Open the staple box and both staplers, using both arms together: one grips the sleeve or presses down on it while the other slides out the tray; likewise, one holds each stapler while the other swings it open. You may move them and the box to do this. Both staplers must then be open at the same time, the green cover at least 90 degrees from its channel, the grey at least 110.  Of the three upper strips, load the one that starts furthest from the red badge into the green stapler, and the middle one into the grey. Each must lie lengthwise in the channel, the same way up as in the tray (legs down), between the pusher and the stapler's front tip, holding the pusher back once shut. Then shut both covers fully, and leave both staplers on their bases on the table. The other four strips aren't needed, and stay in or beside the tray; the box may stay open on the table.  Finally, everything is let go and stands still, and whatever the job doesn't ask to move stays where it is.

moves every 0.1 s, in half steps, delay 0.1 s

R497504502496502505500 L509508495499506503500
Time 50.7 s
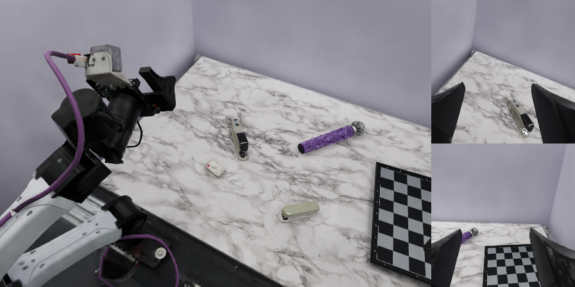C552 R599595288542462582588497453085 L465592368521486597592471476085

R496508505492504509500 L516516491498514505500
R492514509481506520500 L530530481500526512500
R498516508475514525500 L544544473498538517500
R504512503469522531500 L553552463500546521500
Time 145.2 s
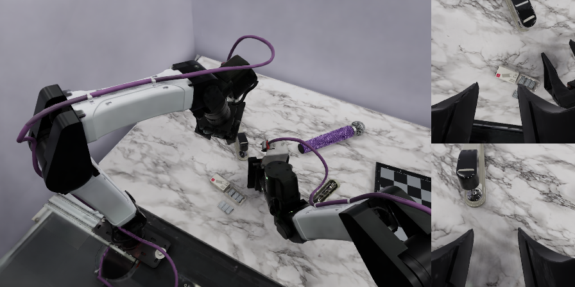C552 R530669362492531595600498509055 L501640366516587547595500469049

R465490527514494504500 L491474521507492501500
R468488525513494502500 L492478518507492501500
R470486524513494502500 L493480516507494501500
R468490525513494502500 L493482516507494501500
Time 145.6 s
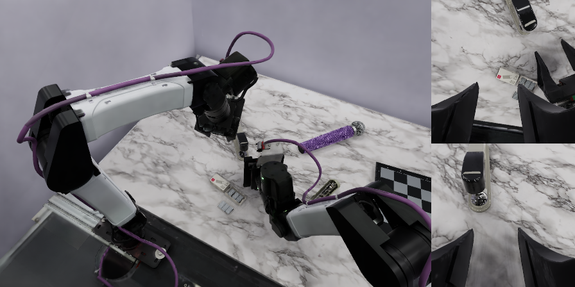C552 R528670364491528595599498510055 L501639367515587548595500470049

R465494524511494503500 L493480516506494499500
R467496523510494501500 L494480515506494499500
R470492519508494502500 L493482513504496500500
R474488515508494502500 L495488507
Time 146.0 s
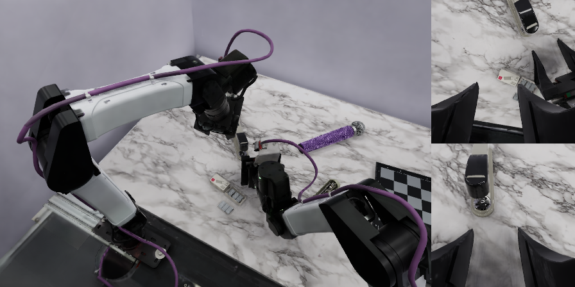C552 R526672366490527596599498511055 L500637368514586549596500472049

R477486513508494502500 L497494502
R479486512508496502500
R479488512507496501500
R479488512507496501500
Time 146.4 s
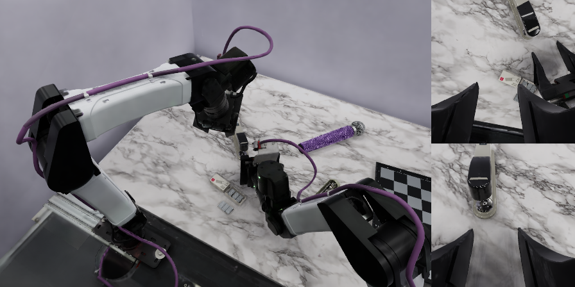C552 R526671367489526596599499512055 L500637369513586550596501472049

R482490508505496502500
R488494502
R496496500
hold
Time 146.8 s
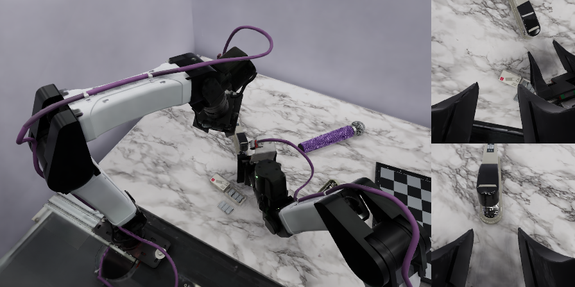C552 R523670368487524596599499513055 L500637369513586550596501472049

hold
hold
R493514513
R487526526
R489526525
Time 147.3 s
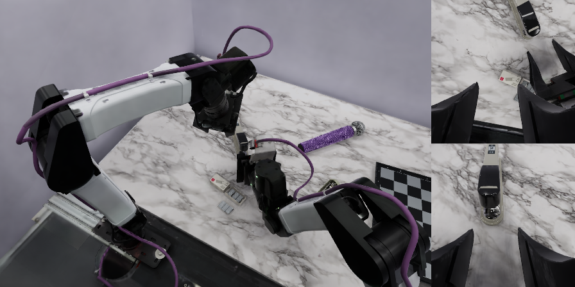C552 R522671370487523597599499514055 L500637369513586550596501472049

R490528524
R494518522
R491512528
R494514526
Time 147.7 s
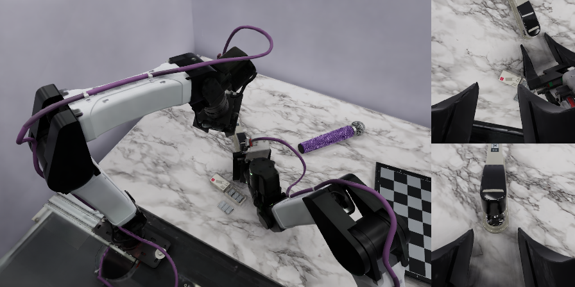C552 R520674375486522597599500514055 L500637369513586550596501472049

R500516516
R504518511
R507514512495500496500
R506514515495500496500
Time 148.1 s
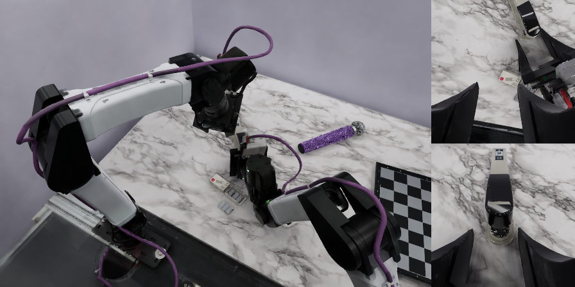C552 R518674377486520597599500514055 L500637369513586550596501472049

R507518517494500497500
R508520514493500495500
R511522508491502496500
R515520503491502496500
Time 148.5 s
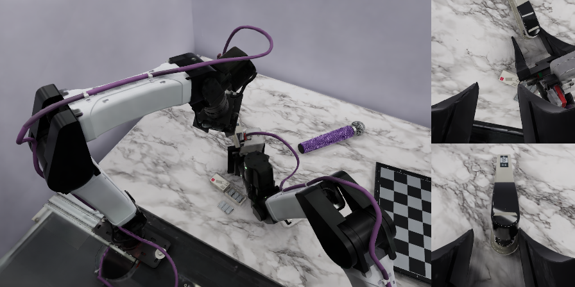C552 R517674379485520597599500516055 L500637369513586550596501472049

R516520500491502496500
R516518500494502497500
R517516502494502497500
R516516500494502497500
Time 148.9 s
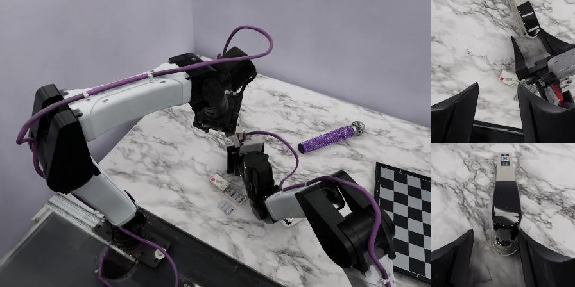C552 R517674379484521597599500516055 L500637369513586550596501472049

R515516498494502497500
R510514497494502497500
R503508496
R498502497
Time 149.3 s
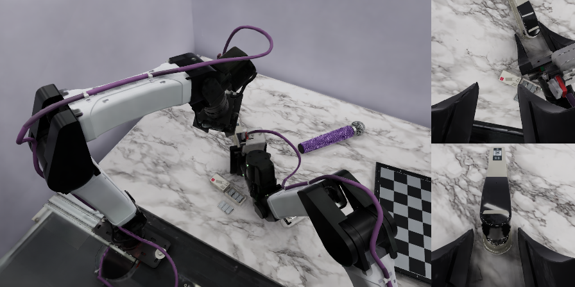C552 R519676379486523596599499515055 L500637369513586550596501472049

hold
hold
R498502497
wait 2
R499502498500500500460
R499502498500500500460
R502502499500502500460
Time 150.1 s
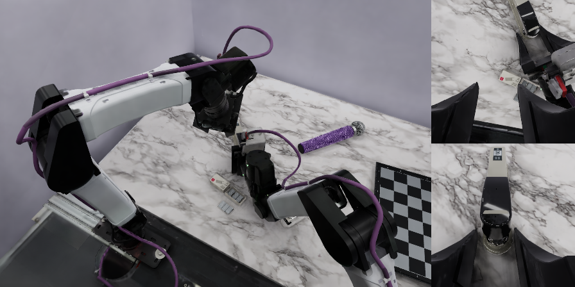C552 R519676379486523596599499515037 L500637369513586550596501472049

R502502499500500500463
R502500499500500500463
R502502499500500500463
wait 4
L509494516
L516486532
